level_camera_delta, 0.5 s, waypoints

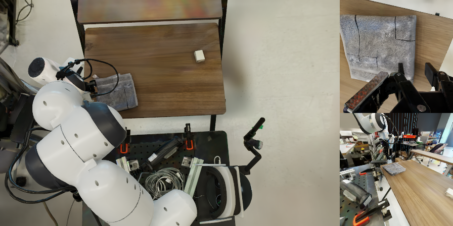R -339 1213 397, 26 96 6, -93 26 -26, 40. Camera 1297, -1 97 25, 100 1 0

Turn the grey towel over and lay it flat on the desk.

R507554502501500501501
